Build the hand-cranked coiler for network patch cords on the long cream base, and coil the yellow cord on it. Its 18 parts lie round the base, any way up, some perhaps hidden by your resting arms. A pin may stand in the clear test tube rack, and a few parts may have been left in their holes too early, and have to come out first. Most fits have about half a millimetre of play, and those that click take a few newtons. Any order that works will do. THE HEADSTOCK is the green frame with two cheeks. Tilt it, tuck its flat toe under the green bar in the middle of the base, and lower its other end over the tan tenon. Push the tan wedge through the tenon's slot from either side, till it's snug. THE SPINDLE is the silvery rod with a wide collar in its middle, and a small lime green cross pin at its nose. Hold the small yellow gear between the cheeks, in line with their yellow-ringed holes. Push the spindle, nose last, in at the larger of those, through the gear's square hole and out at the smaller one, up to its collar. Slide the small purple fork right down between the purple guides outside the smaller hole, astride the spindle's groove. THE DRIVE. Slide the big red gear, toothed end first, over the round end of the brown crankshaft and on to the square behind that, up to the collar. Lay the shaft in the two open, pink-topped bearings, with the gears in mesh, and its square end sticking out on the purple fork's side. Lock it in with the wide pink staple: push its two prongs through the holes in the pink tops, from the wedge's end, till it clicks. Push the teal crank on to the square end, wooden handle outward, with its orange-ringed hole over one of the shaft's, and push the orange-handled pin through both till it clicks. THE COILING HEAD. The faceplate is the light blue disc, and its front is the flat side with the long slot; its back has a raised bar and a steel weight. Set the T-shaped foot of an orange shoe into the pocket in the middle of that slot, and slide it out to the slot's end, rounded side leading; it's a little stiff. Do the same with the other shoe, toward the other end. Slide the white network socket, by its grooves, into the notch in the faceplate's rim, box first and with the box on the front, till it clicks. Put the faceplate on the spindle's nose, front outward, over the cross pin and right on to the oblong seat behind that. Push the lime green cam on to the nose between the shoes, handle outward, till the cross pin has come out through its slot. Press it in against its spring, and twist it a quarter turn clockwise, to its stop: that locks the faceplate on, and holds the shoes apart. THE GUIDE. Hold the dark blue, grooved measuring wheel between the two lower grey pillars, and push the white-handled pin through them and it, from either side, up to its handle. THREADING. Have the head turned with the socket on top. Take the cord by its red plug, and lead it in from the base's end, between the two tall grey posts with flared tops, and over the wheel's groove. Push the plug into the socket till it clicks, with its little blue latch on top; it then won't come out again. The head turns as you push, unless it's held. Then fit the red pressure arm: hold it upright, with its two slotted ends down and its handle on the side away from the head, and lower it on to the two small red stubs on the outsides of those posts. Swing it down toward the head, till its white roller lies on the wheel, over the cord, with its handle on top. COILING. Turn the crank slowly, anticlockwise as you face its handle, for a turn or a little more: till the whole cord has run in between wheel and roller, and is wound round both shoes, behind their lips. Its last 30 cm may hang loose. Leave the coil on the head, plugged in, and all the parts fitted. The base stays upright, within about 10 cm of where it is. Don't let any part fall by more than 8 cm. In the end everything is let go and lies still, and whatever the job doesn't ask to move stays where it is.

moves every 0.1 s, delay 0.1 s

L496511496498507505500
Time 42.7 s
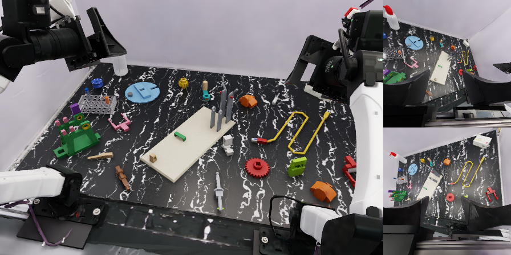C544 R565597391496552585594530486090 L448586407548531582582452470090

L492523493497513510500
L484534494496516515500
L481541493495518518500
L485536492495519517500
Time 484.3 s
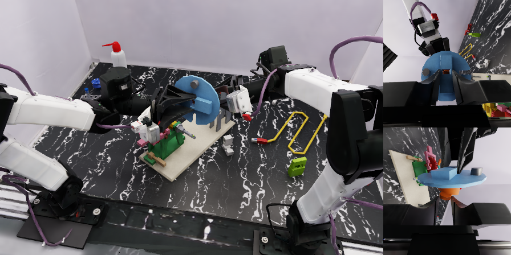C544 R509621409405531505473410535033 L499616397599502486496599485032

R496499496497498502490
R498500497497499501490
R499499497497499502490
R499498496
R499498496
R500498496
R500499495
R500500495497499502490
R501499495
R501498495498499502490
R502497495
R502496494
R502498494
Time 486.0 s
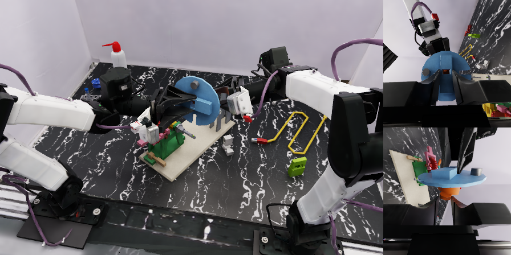C544 R510621408405531506473410534033 L499616396599502485496599485032

R502498495497500502490 L500500502
R502499495497500502490 L500500502
R502500495496500502490 L500500502
R500500495496499502490 L500500502
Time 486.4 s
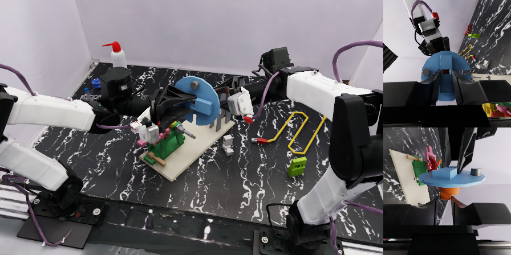C544 R510621407405531507473410533033 L499616396599502485496599485032

R498502496495498502490
R497501497495498501490
R496500498496498501490
R496501499496498501490
R496502500497499500490
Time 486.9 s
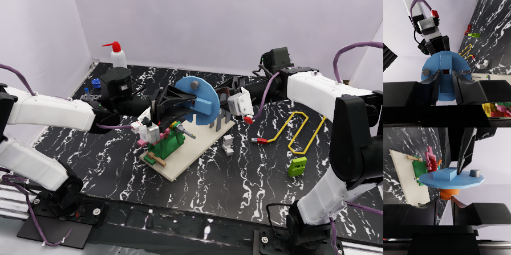C544 R510621407405531506473410533033 L499617396599502486496599485032

R495501498497498500490
R494501497497498500490
R494501496497498501490
R494500497497498501490
R494500496497497501490
R494500496496497501490
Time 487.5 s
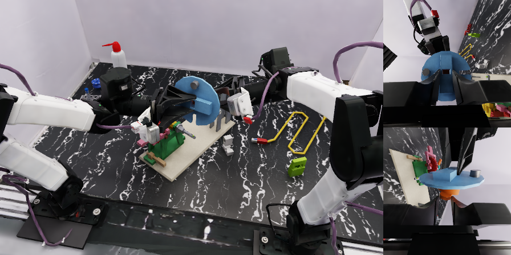C544 R510621407405531507473410533033 L499617396599502486496599485032

R494500496496497501490
R494500496496497501490
R494500496496498501490
R494499497497498501490
R495499497497498501490
R495498496498498501490 L501498499
R496498496498498502490 L501498499
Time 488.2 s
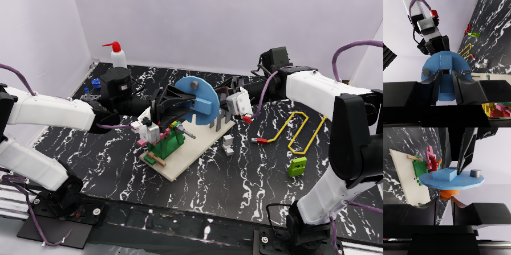C544 R510621408405532506472410534033 L499617397599502486495599485032

R496498496499498502490 L501498499
R496498496499498502490 L501498499
R497499494499497502490 L501498499
R497501492499498501490 L501498499
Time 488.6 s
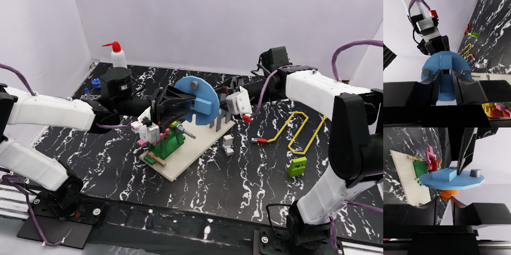C544 R510621408405532506472411535033 L499617397599502486495599485032

R497499493499497502490 L501498499
R496498494500497502490 L501498499
R495498495500497502490 L501498499
R494499495500497502490 L501498499
R494500495499497502490 L501498499
R494502495499497501490 L501498499
R496502494498497501490 L501498499
R499502494498498501490 L501498500
R499499495 L501497500
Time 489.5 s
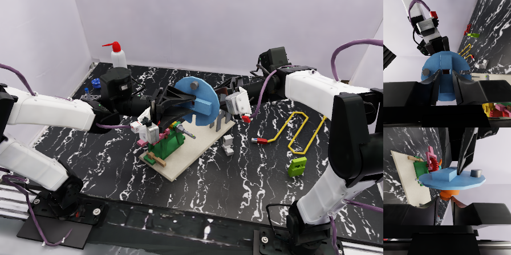C544 R509622407405532506472411536033 L499617396599503485495599484032

R498498496500498502490 L501497500
R498498496 L501497500
R498498496 L501497500
R498498496 L501497500
R498498496 L501497501
R498498496 L501497501
R498498496 L500497502
R498498496 L500497502
R499498496 L500497502
R499498496 L501497501
R499498496 L501497501
R499498496 L500498501
R498498496 L500498501
R498498496 L500498502
R500499497 L500498502
R501499497499499501490 L500498502
R502500499 L501497501
R504501502498501500490 L501498501
R504501503 L500498501
R505501506497502500490 L500498502
R506500509497502499490 L500498502
R507500510497502499490 L500498502
R507499510498502499490 L500498501
R507500509
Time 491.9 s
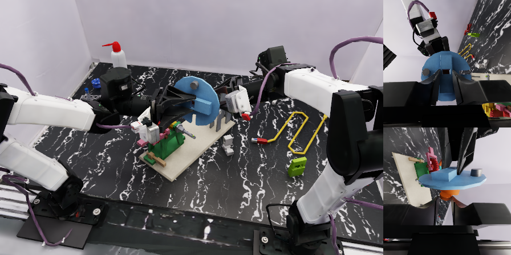C544 R509622408405532504472412538033 L499617397599502486495599485032

R507500509501503499490
R508500508501503499490
R508500508501503499490
R508500508501503499490
R507500508501503499490
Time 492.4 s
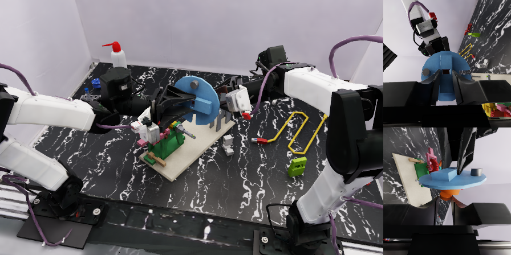C544 R509622408405532504472412539033 L499617397599502486496599485032

R507501508501503499490
R507501508501503498490
R506501507501503498490
R505501506501503498490
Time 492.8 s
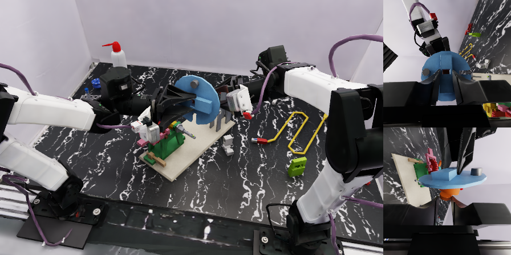C544 R509622408405531503473412539033 L499616397599502486496599485032

R504502505501503498490
R504503505500503498490 L500502499
R504503504500503498490 L500502499
R504503504500503498490 L500502499
R504503504500503498490
R503503503500502498490 L500502499
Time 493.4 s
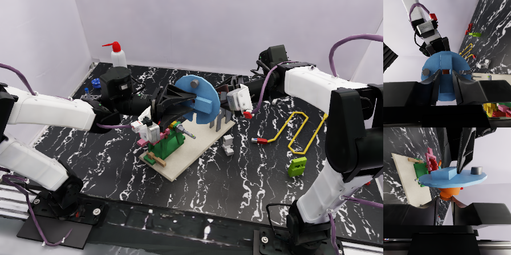C544 R510622408405531504473412539033 L499616397599502486496599486032

R502502502 L500502499
L500502499
L500502499
L500502498
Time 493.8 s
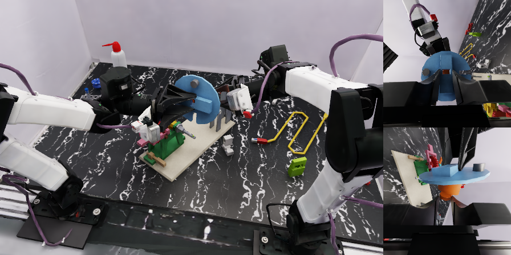C544 R511622409406533506472412540033 L499616397599502486496599486032

L500501498
L500502499
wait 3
R498499500
R498499500
R498498501503499500490
R498497501504500500490
R498497501505500500490
R498496500505500499490
R498497499505500499490
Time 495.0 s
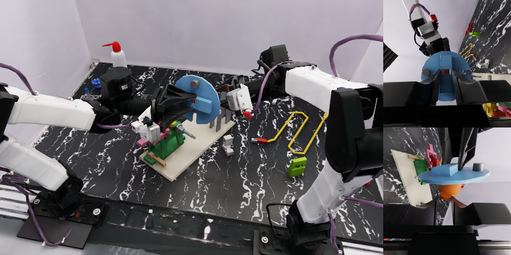C544 R511622410406533507472412539033 L500616397599502486496599485032

R498498498504500500490
R498497498504499500490
R498497497503499500490
R498498496
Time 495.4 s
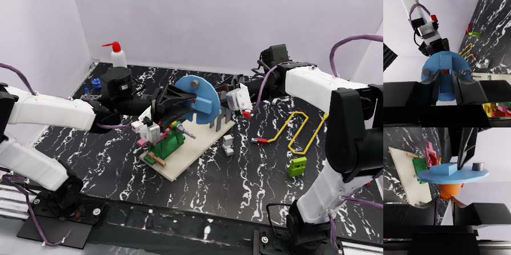C544 R511622410406533507472412537033 L500616397599502486496599485032

R499500497
R500502498
R501503500
hold
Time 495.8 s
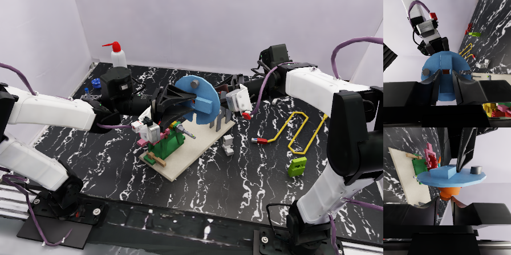C544 R510621409406533507472411536033 L500616397599502486496599485032

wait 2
R502500502501501500490
R503501502503502500490
R503501502
R503500502
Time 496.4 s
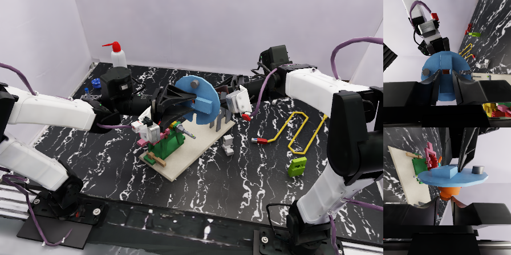C544 R511622409406533508472411534033 L500616397599502486496599485032

R502496503
R502497502
R502497502
R502498501
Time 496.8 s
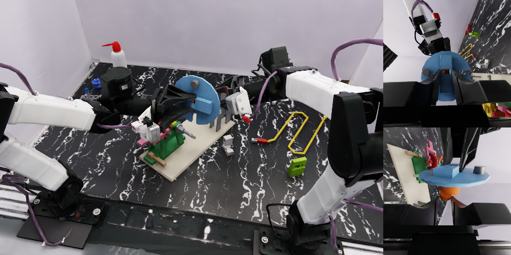C544 R511622409406533509472410533033 L500616397599502486496599485032

R502498501
R501498501
hold
hold
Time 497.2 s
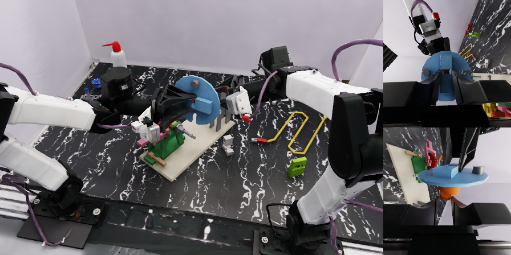C544 R511622409406533509472410533033 L500616397599502486496599485032

hold
R497499500500499500490
R494499499500497500490
R492499499500497500490
R491499499499496500490
R490498497499496501490
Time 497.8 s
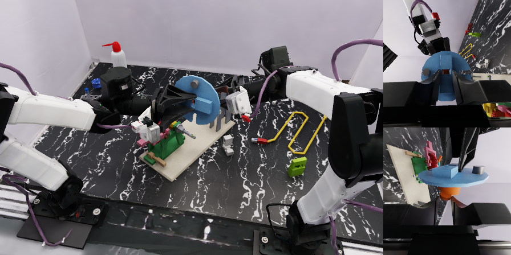C544 R510622409406533509472410534033 L500616397599502486496599485032

R490497496499495501490
R493499498498496501490
R495500498498497501490
R495498498499497501490
R496497498499497501490
R496497498
R497497497
R497498496
R497500496
R498499496
R499498495499498501490
R499497495
R500497495
R500498494
R500499494
R500499493
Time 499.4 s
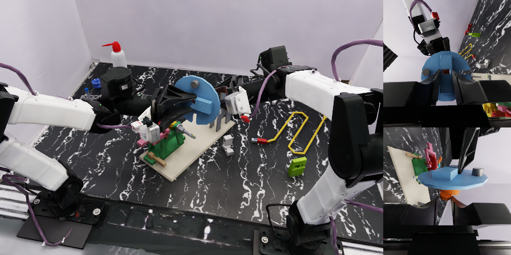C544 R510621409406533508472410534033 L500616397599502486496599485032

R500499493
R500498493500498501490
R500498492
R501500492
R501502492
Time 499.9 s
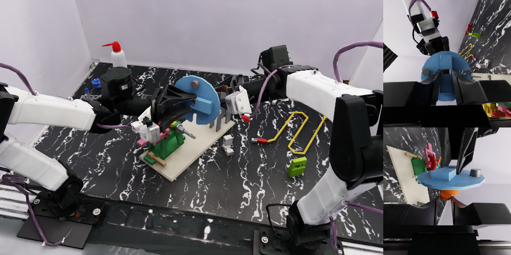C544 R510620408406533509472410532033 L500616397599502486496599485032

R498504493498498501490
R496504493497497501490
R495503495498497501490
R495502497498497501490
R495503498
R495504499499498500490
R494504497
R493503496499497500490
R493503495499497500490
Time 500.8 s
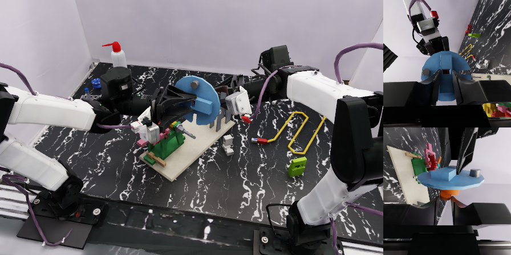C544 R510620408406533509472410532033 L500616396599502485496599485032

R494503495499497500490
R494503495499497500490
R494503495499497500490
R493503495499497500490
R494503495499497500490
R494503495499496501490
R494502495498496501490
R494502495498496501490
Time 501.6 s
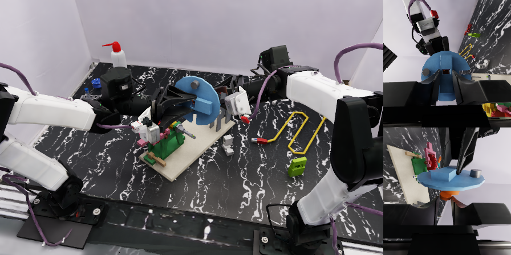C544 R510621408406534510471410532033 L500617397599502485496599485032

R494502495498497501490
R495501495498497501490
R495500495499497501490 L500497500
R496499495499497502490 L500496500
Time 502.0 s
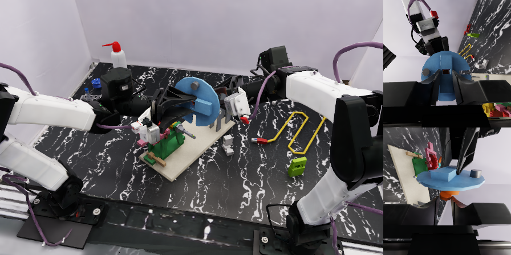C544 R510621408406534509470410532033 L499617396599503485495599484032

R496499495498497502490 L500496500
R496499495498497502490 L500496500
R496498495498497502490 L500496500
R496498495499498502490 L500495500
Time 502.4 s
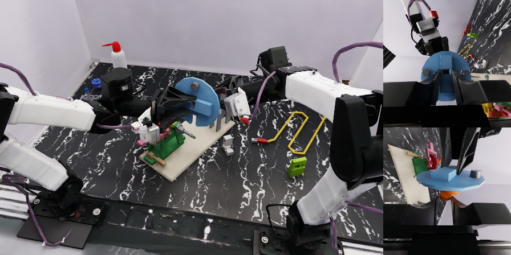C544 R510622408406534509470410532033 L499618396599503485495599484032

R496497495499498502490 L500495500
R496497495499498502490 L500495500
R496498495499497502490 L500495500
R497497496 L500495500
R498497497500498502490 L500495500
R500497500500499501490 L500495500
R501497503502500501490 L500495500
R502497504503501501490 L500495500
R504497506503502501490 L500495500
R506498508504502501490 L500495500
R506498507503502501490 L500496500
R506499507503502501490 L500496500
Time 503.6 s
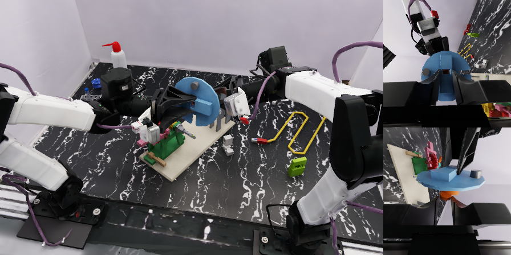C544 R510622409406534509470410531033 L499617397599503486495599484032

R506499506502502501490 L500497499
R506499506502502501490 L500497499
R506500506502502500490 L500497499
R506500506502502500490 L500497499
R506500506502502500490 L500497499
R506500505 L500498499
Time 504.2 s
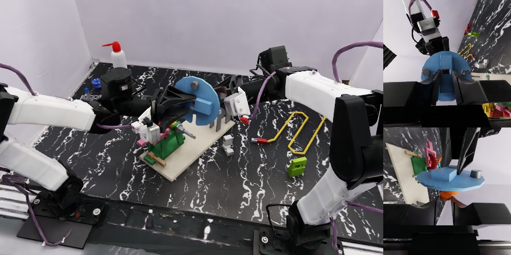C544 R509621409406533509471409530033 L499617397599502486496599485032

R506501505
R505502505
R504502504
R504501503
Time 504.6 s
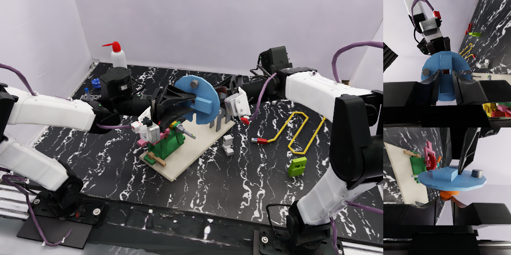C544 R509621409406532509471409529033 L499616397599502486496599485032

R504501503
R503501503
R502501502
R502501502
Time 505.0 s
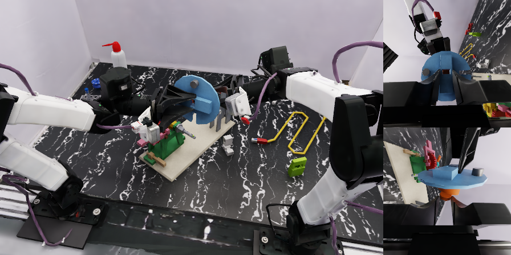C544 R510621409406533510472409529033 L499616397599502486497599486032

R501501502
R501501502
R501501501
R501501501
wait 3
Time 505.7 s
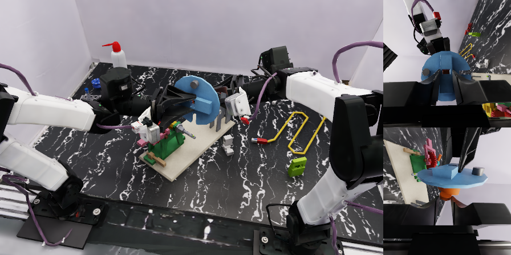C544 R510621410406533511471409529033 L499617397599502486496599485032

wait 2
R499499500
R498499500
R498499499502500500490
R498500498503500500490
hold
R499498499
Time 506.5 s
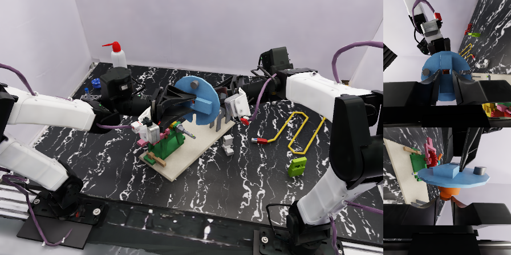C544 R511623410407534511471409530033 L499617397599502486496599485032

R499494499
R499493499
R499494498
R499496498
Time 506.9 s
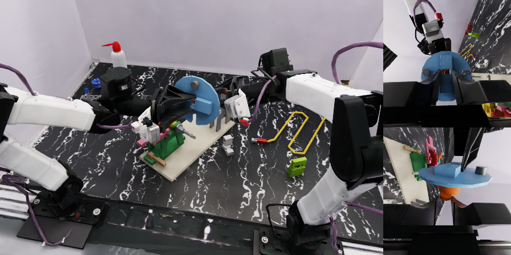C544 R511622410407534512471409528033 L499617397599502486496599485032

R499498499
hold
R499502499
R499502499
R499502499
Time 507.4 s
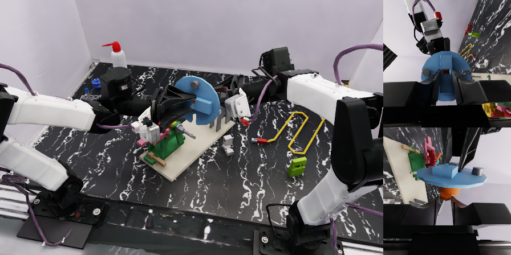C544 R511621410406533513471408527033 L499617397599502486496599485032

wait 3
R500500501501500500490
R500499502502500500490
R500500501
R499500501503500500490
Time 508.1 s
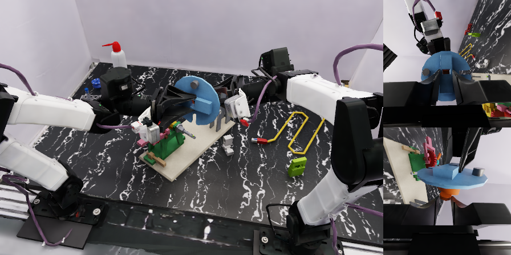C544 R510621410406533513471408526033 L499617397599502486496599485032

R500500500
hold
R500497501
R500496501
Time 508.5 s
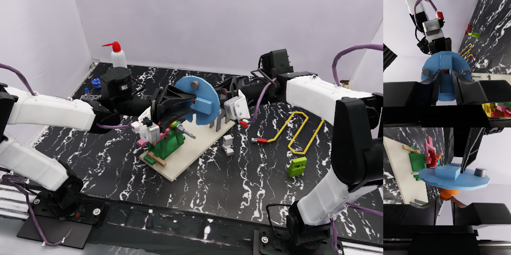C544 R510622410406533513471408526033 L499617397599502486496599485032

R500496501
R500497500
R500497500
R500498500
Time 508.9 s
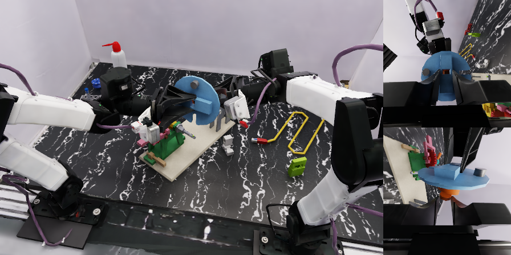C544 R510622410406533513471408525033 L499617397599502486496599485032

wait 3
R498499500
R495499500500499500490
R493499500500498500490
R493499500500497500490
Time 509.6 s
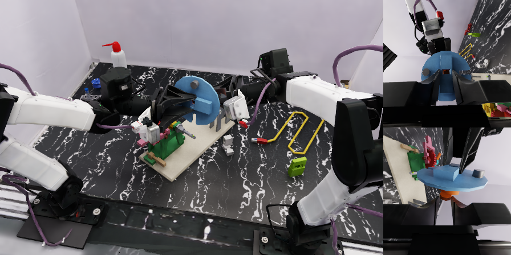C544 R509621409406533513471407524033 L499617397599502486496599485032

R494498499499497501490
R493497497498496501490
R495498498498497501490
R497499498498498501490
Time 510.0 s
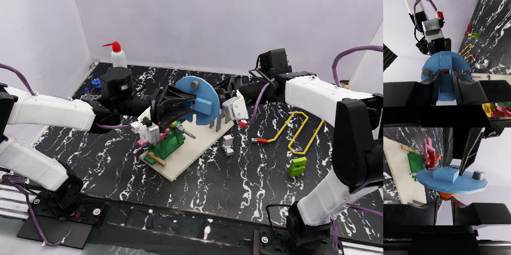C544 R509621409406533512470407524033 L499617396599502485496599485032

R498498498
R498496498499498501490
R499496498
R499497497
R500498496
R500499496
R501498496
R501497495499499501490
R502496495
R502496495
R503498494
R503501494
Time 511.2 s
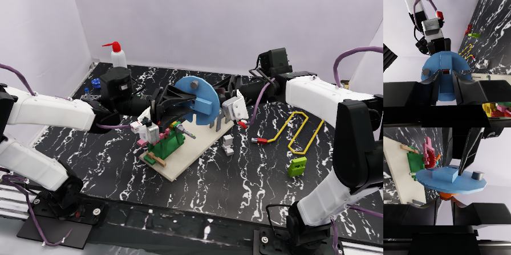C544 R509621409406533513470407523033 L499616396599502485496599485032

R503501493
R503501493
R503500493498499502490
R503499494
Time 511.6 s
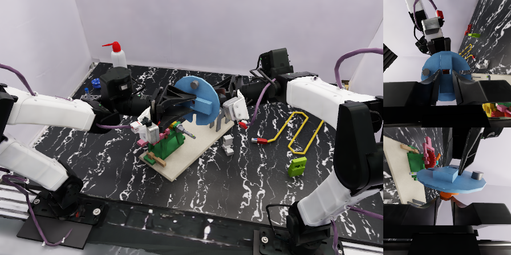C544 R509620409407533514470407523033 L499616396599502485496599485032

R503500493
R503501494
R500503494497498502490
R497503494497497501490
